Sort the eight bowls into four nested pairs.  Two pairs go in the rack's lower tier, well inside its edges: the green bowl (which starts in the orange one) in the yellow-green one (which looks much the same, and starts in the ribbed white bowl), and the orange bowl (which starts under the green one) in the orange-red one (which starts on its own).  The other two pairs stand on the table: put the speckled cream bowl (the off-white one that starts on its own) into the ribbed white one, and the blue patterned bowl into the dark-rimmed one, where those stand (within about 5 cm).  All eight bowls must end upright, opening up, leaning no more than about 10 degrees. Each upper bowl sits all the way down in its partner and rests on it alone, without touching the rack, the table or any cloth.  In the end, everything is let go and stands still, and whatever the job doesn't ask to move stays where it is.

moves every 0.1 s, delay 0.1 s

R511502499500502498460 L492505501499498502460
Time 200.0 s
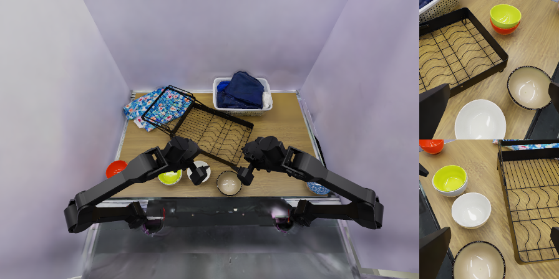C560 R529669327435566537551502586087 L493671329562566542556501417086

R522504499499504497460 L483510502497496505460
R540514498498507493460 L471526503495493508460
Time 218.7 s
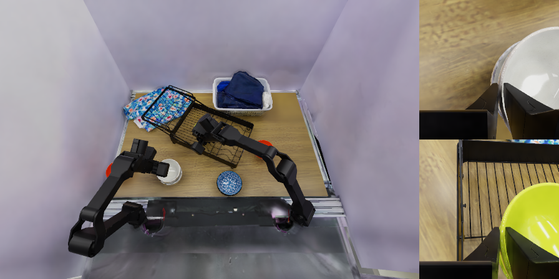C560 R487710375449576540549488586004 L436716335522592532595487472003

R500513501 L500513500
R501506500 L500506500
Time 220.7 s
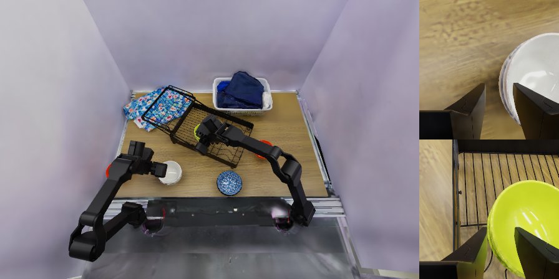C560 R495707374452578540551488585024 L431714334516591538597492479023

R568502496492507496500 L439504506513470513500
R569507495492508497500 L439507506513471513500
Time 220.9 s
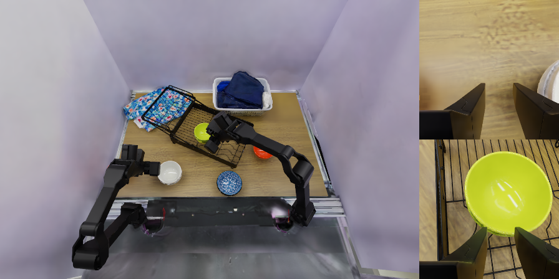C560 R511705373457582537556492582024 L416714336495587549600504503023

R569509495492509497500 L442506506512472513500
R569510496492510498500 L456503505509478509500
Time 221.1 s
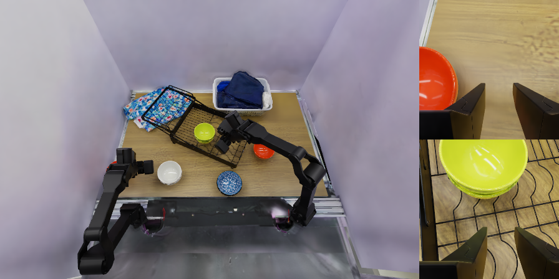C560 R525706373460585536561496579024 L404716337477581554597512523023

R569510495492511498500 L470502503506486507500
R569511496491513499500 L486501501503493503500
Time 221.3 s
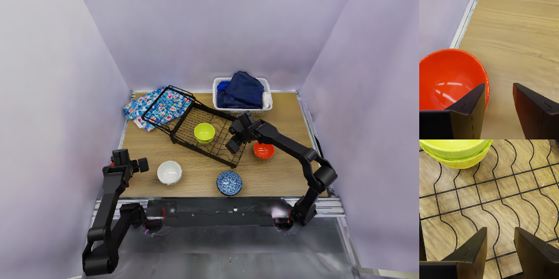C560 R539708372464587534567499574024 L398716337467577555593514535023

R569511496491514499500 L496501500
R568511495491515500500
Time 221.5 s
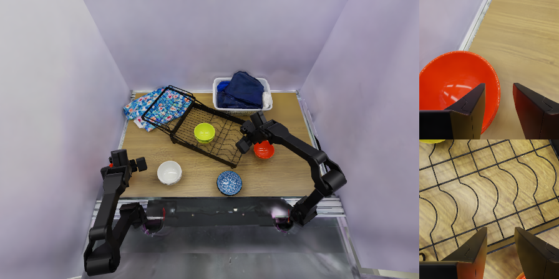C560 R553710372468589532575503567024 L397716337465576554592515537023

R568511495492517501500
R567509495492518501500
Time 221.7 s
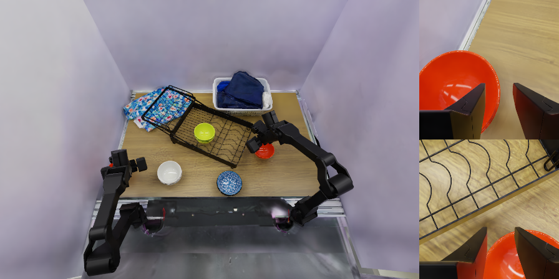C560 R566712371471591530582507557024 L397716337465576554592515537023

R566508495492518502500
R550505496494514502500
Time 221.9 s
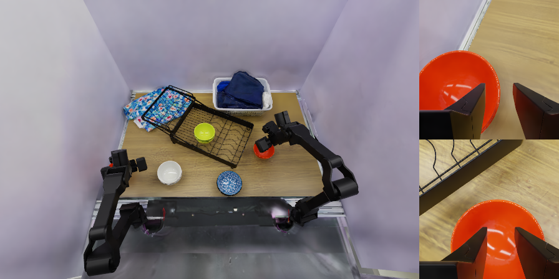C560 R579713370474592528588511545024 L397716337465576555592515537023

R534503497496510502500
R514500499498505501500
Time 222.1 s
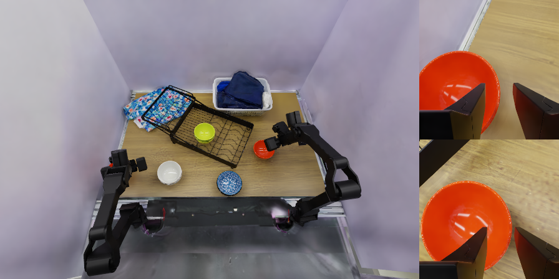C560 R587714369475593528591513538024 L397716337465576555592515537023

R505500499
hold
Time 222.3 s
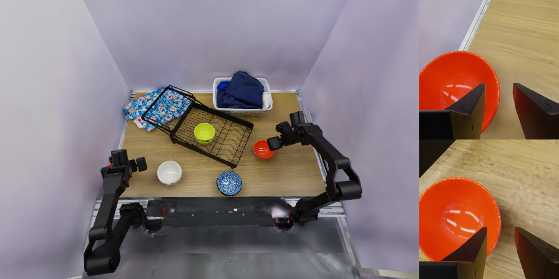C560 R588714369475593527592514537024 L397716337465576555592515537023

hold
hold
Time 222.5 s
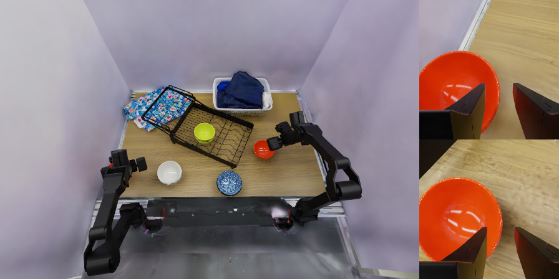C560 R588714369475593527592514537024 L397716337465576555592515537023

L499507501
L498514503
L496522505
